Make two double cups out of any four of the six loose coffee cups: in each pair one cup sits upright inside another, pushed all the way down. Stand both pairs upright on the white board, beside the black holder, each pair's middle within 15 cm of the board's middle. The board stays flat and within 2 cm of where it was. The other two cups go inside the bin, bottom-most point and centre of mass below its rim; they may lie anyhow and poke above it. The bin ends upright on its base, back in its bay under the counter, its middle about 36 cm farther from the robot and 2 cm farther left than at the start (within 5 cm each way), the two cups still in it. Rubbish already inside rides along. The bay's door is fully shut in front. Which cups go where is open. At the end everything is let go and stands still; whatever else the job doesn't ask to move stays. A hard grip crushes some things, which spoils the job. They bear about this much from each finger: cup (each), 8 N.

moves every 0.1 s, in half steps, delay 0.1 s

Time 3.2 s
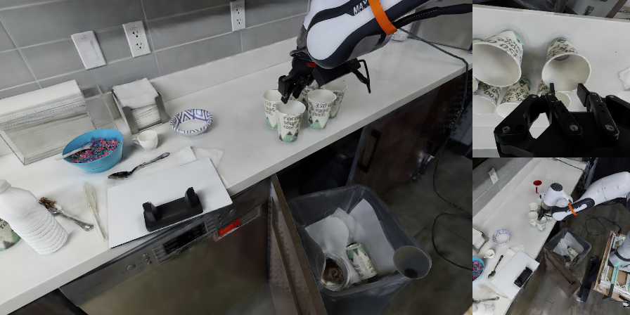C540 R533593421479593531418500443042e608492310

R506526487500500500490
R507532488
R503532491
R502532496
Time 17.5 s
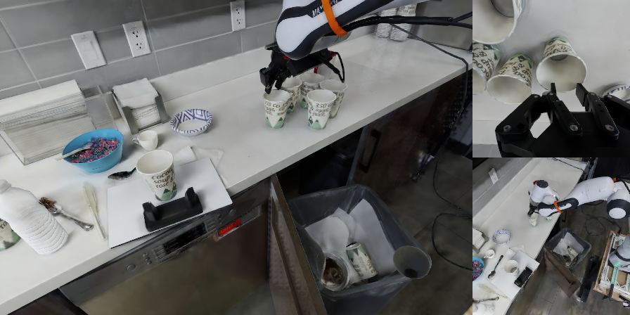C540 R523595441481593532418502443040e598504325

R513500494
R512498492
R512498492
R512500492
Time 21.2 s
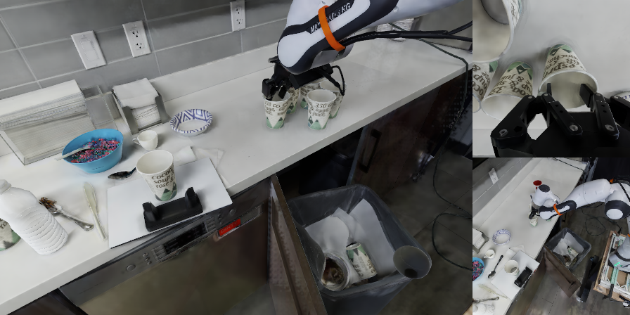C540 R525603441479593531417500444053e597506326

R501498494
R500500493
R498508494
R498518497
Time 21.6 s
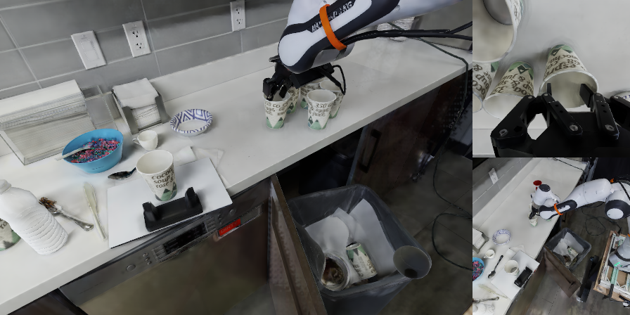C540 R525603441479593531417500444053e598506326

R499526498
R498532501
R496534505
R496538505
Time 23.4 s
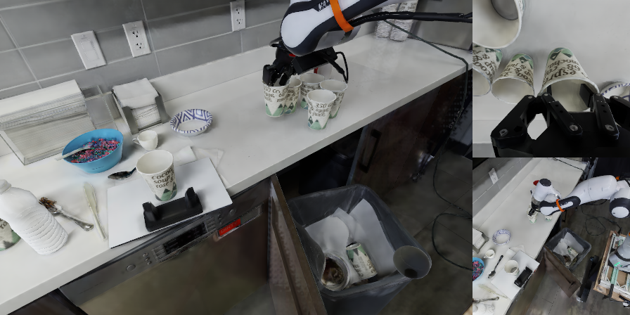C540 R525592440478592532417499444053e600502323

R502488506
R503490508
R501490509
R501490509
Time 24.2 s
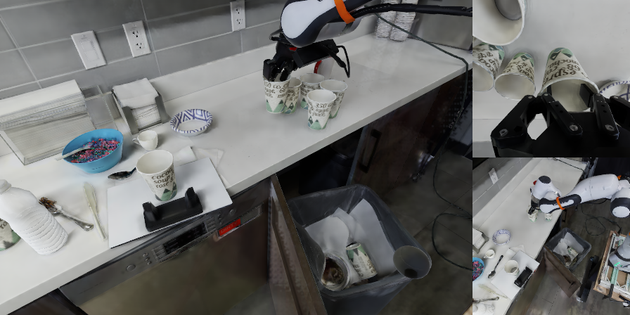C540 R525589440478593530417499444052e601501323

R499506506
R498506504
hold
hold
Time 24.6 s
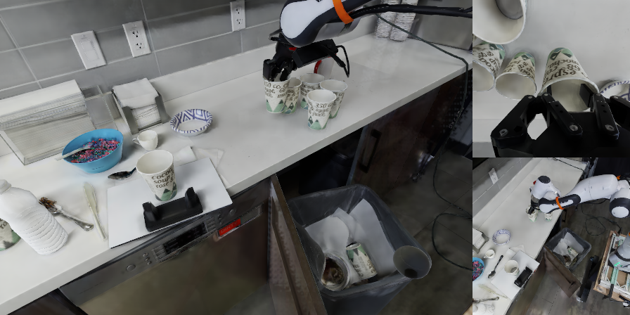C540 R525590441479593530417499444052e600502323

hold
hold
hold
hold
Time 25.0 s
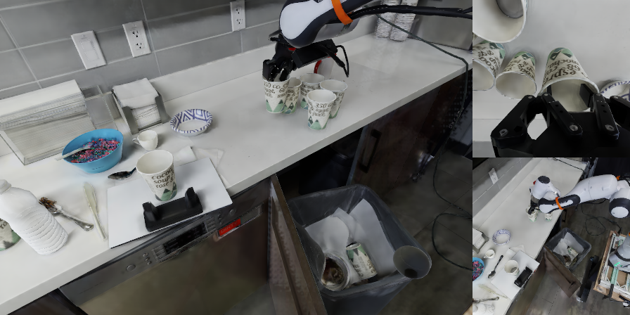C540 R525590441479593531417500444052e600502323

hold
hold
hold
hold
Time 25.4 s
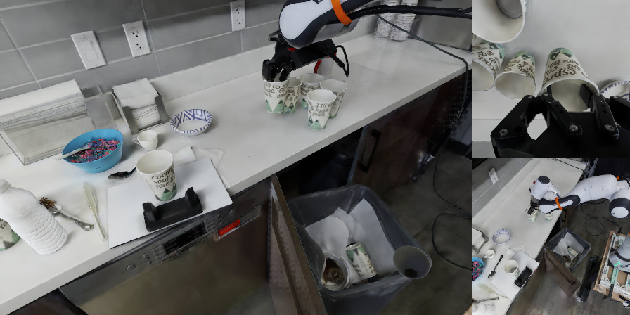C540 R525590441479593531417500444052e600502323

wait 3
R488494486
R477488477500496500500
R447474448500490500500
R425460425500484500500
R400446398500480500500
R387438378497476499500
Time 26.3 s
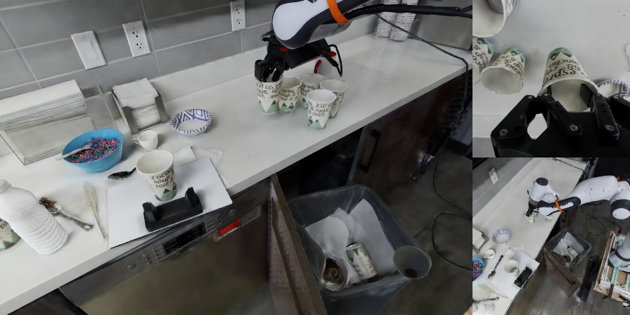C540 R516587435478592531420501440052e598501321

R380436368497474499500
R380438368497474499500
R380446371497474499500
R380456375497474499500
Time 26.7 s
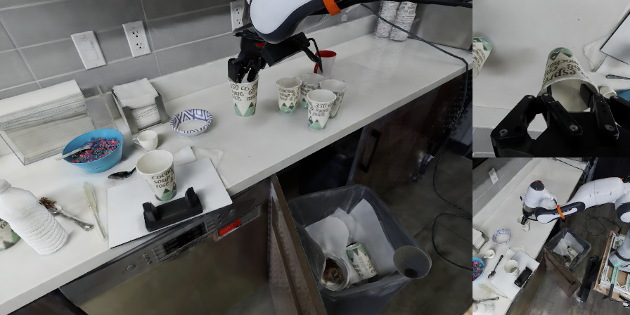C540 R497578416474592528428500430052e596499314

R377468377497474499500
R374476377499472498500
R370486377499472498500
R363496379499474498500
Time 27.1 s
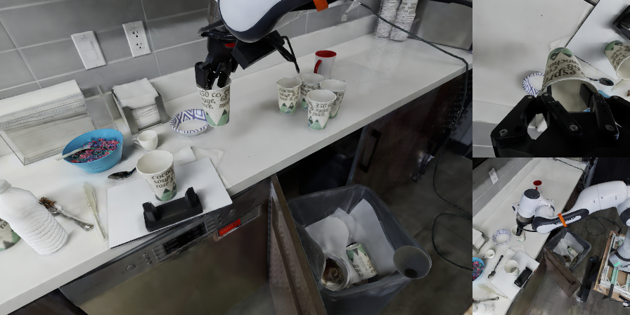C540 R478572396470592524439500421052e592498310

R358504382497474499500
R355508384497474499500
R363508396497474499500
R372506407497476499500
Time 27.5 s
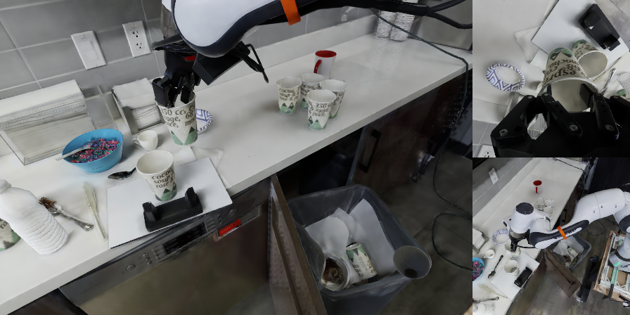C540 R456572373467593519452500412052e584503307

R399504433497482499500
R420502454498488501500
R451500480498492501500
R471500495
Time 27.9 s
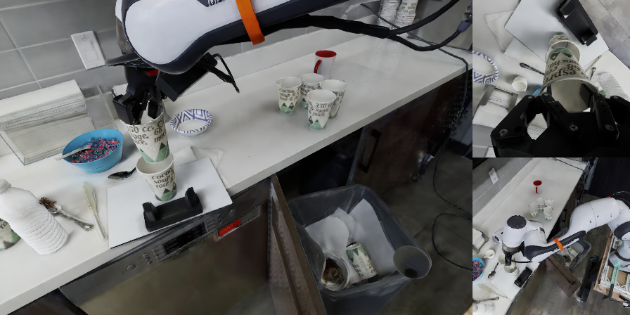C540 R444572364466593516458501409052e577508306

R485500503
R491500504
R492500503
R494500502
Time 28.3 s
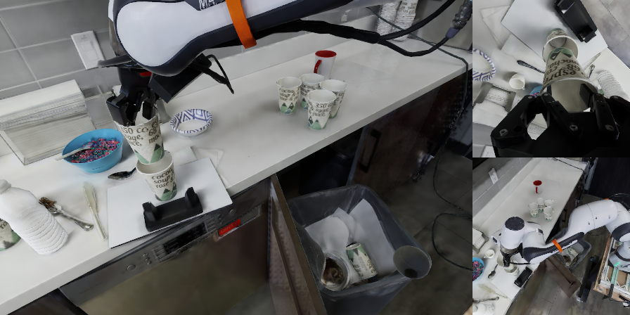C540 R442572363466593516459501409052e576510307

R494502502
R496502501
hold
hold
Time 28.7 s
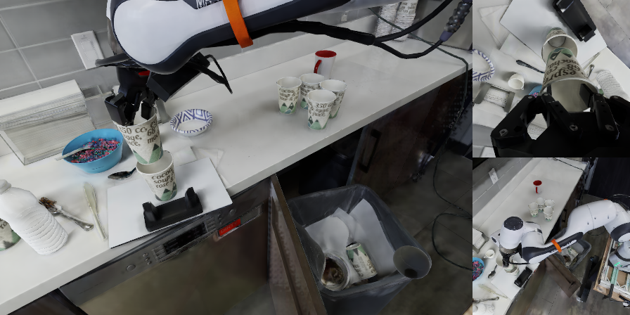C540 R441572364466593515459500409052e575511307

hold
hold
hold
hold
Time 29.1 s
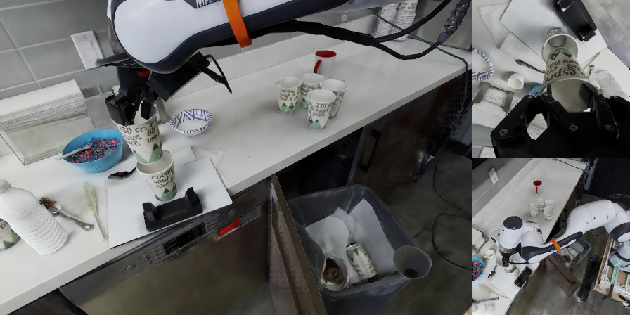C540 R441572364465593515460500408052e575512308

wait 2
R508514497
R512526497
R512556497
R509580499
R503600501
R499612503
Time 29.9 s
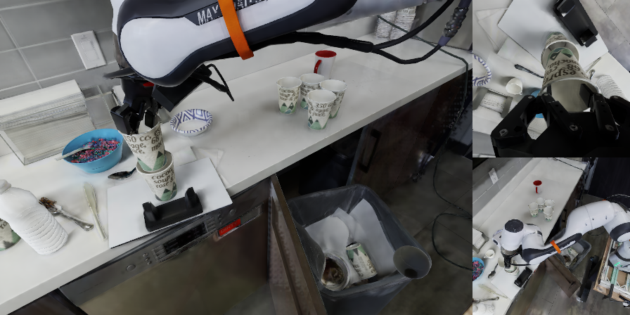C540 R442581363467593514460499408052e574513308

R499608503
R501600504
R505580504
R508562505
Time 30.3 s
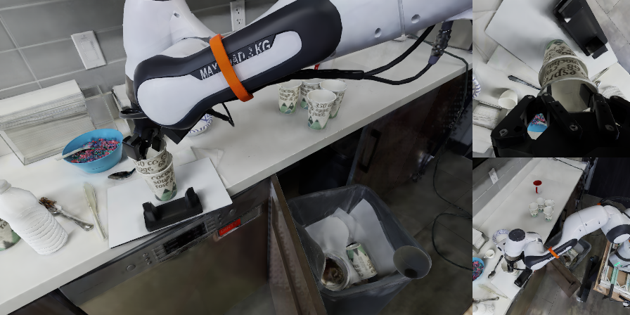C540 R441595363467594513461499408052e572515310

R510546505505502504500
R510540505505504504500
R510526505504504502500
R512520504
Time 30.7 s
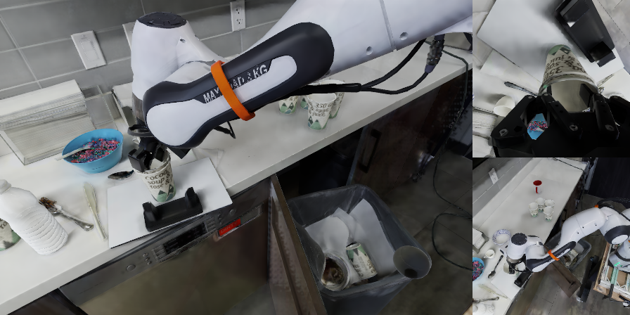C540 R441602363466593513461499408052e571517310

R512520504
R512520504
R512520504
R512518504
R512518504503504501487
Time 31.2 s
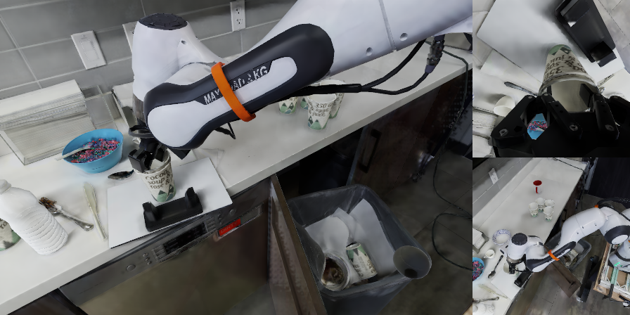C540 R441602363466593514461499408052e571517310

R513518501503504501487
R511516502503504501489
R507506500
R509504496
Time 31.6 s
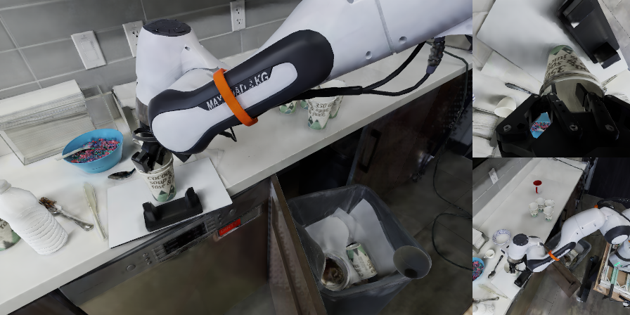C540 R442604363465593515461500408039e571517310

R511504498
R511504498
R511504498
R509504496
R509504496
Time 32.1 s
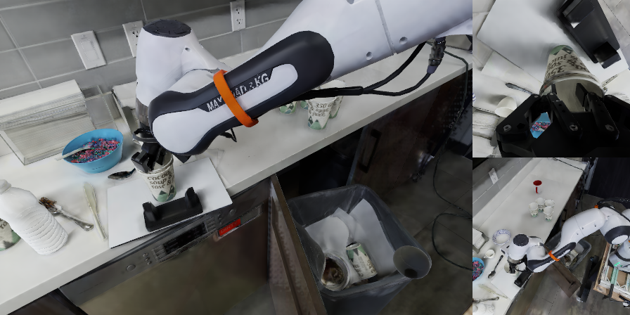C540 R442604363465593515460500408039e571517310

R509504496
R508504497
R508504497
R508504497
R508504497
R508504497
R508504497
R508504497
R508504497
R506490498499500498485
R504476499499500498485
R503452501499500498488
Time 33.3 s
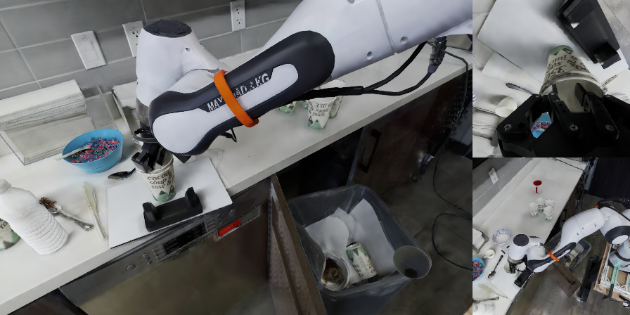C540 R442604363465593515460500408032e572516310

R499430503
R502404503
R502384503
R517392511499504498515
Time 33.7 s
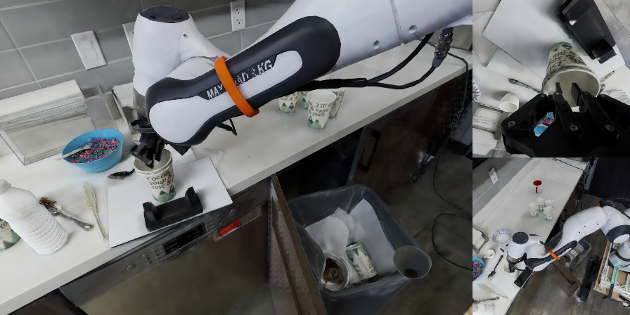C540 R442595364466593516460501409024e573514309

R532408520497506499515
R562440536497512499512
R589466549494516499500
R625484564494520499500
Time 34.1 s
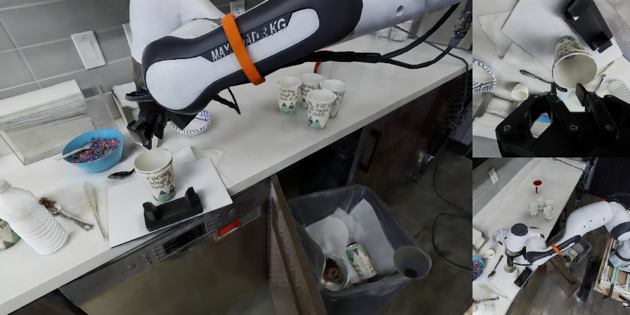C540 R446586368466592518456502410039e577510308

R648488573494524502500
R661486574495526503500
R666484571496528505500
R665482566494528506500
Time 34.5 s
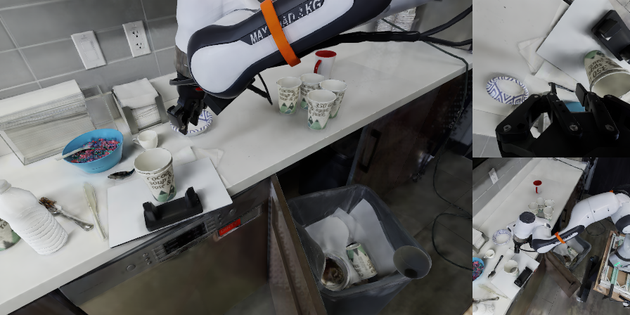C540 R467587383471593522446503416039e586503309

R663482563494528506500
R660482565494526506500
R656482567497526507500
R652484568497526507500
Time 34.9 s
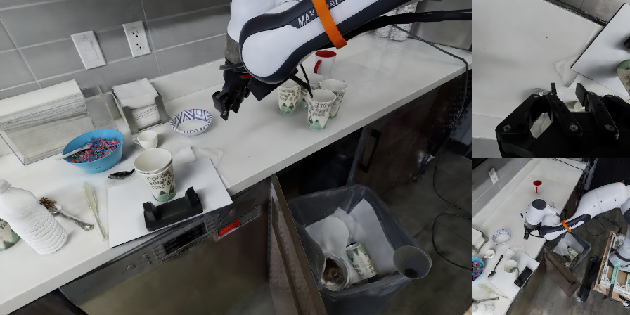C540 R492588397475593526433503425039e596495308

R650484569497524507500
R647484571498524508500
R644484573498524508500
R643484576500522507500
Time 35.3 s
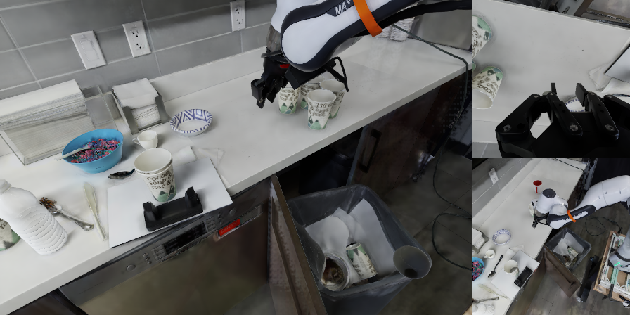C540 R517588411479593529423503437039e605492307

R641484577500522507500
R638484579500522507500
R635484579500522507500
R616486572500518507500
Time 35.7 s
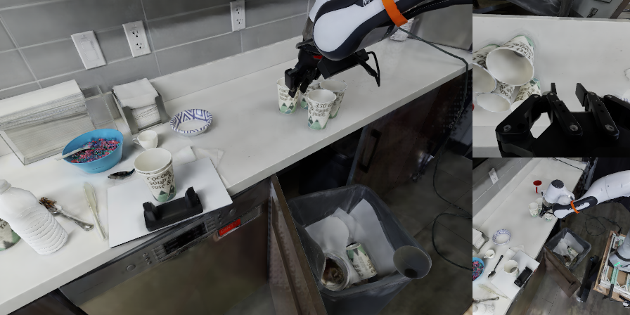C540 R541589424484593532414502449039e610490308

R598490562502516506500
R564504547502510506500
R540522536502506506500
R513532523502500506500
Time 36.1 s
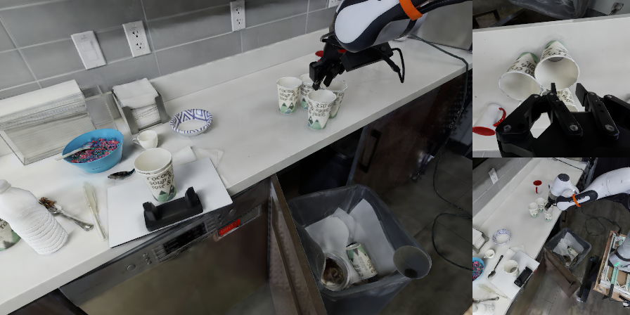C540 R559590433487593534409502459039e613490310

R498538518502498506500
R488524515502496506500
R485508514502496506500
R484494515502496506500
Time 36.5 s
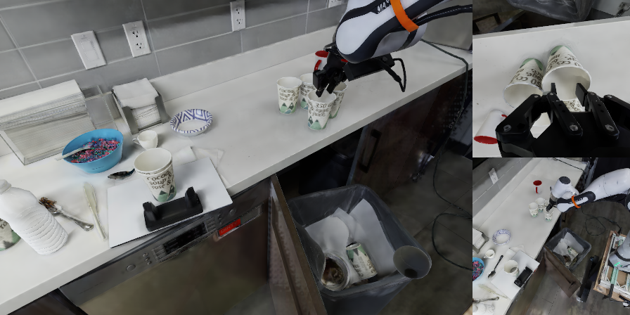C540 R562597434487593534408502460039e612491312

R485486514502496506500
R485484514502496506500
R486486512
R488488510
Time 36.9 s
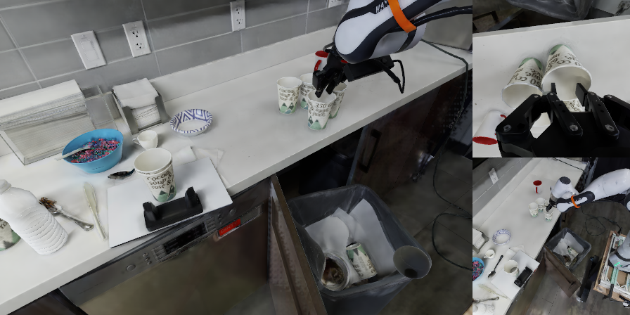C540 R562597434485593534409500459039e612492313

R488492508
R493498504
R497502502
R500506500
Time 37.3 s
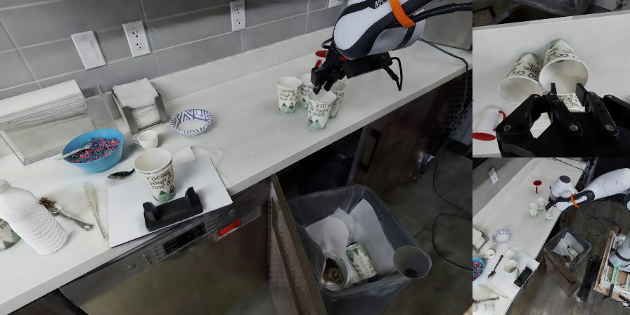C540 R560595435484592535409499458039e612492313

R500506500
hold
hold
hold
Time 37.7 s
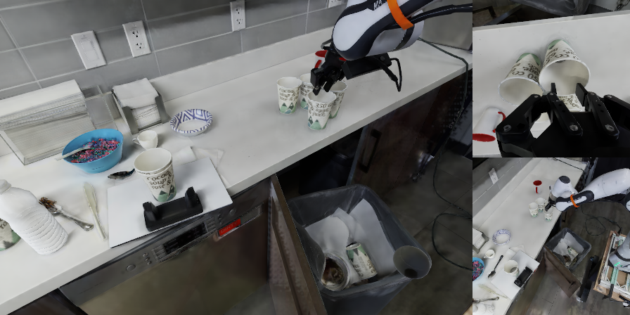C540 R560596436484593534409500458039e612492314

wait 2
R502514496
R502528496
R504540495
R504548495
R503536498
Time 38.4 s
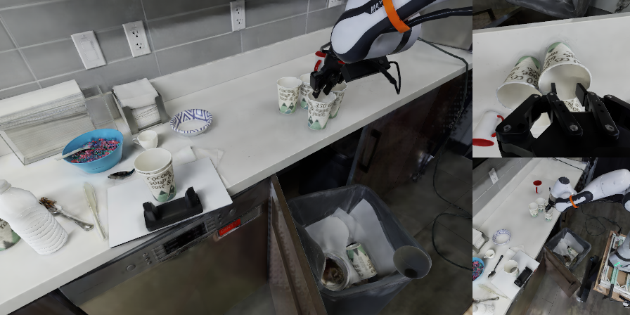C540 R560599435484593533409499459039e611493315

R502522499
R502510499504500499513
R502502499506498501513
R502498499506498501511
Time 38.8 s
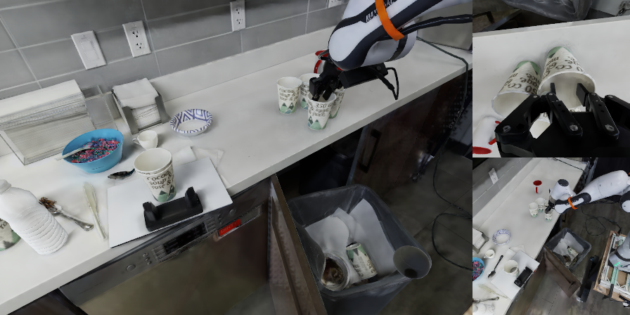C540 R560603435485594532409499459050e610494316

hold
R502500496
R503502493
R503500493
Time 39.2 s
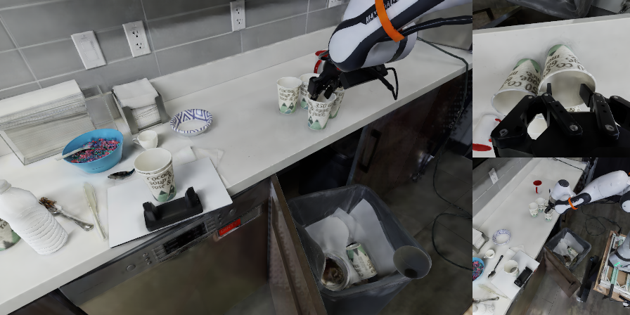C540 R560603436484593534409500458052e610494316

R503498493
R502496496
R502494496
R501494497
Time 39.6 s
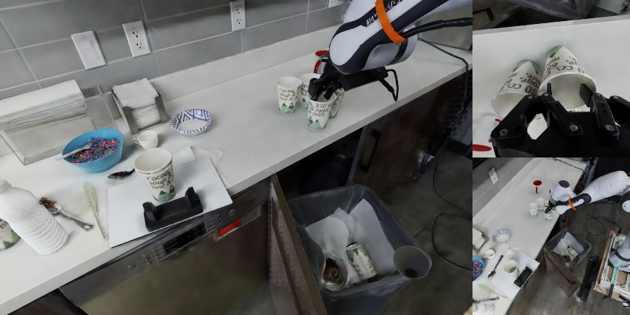C540 R560604435484593534409500458052e610494316

R501504497
R501514497
R501526497
R500532500
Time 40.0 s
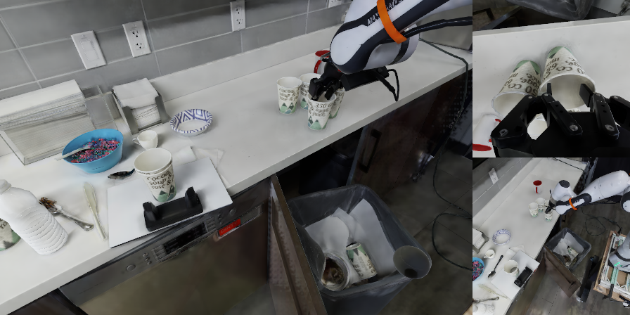C540 R561604435484593534409500458052e610493316

R498536504
R497540507
R499538506
R498536504
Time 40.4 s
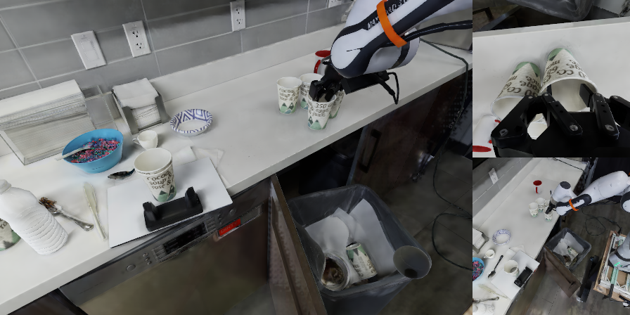C540 R561605435483592535409500458052e610494316

R497534502
R498532501
R498520501
R499508503
R499478503
R499448503
R498420501
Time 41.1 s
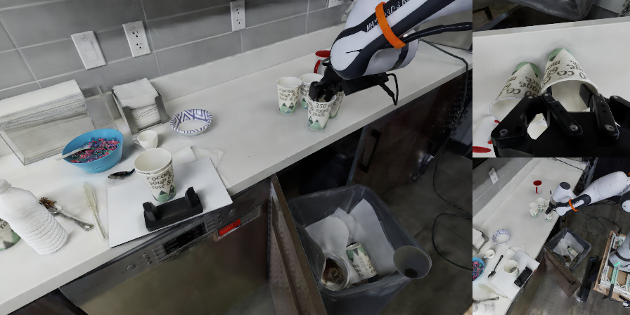C540 R560605435483592535409500458052e611493315

R499396503
R502404503
R507420503497502495500
R508452505498504494500
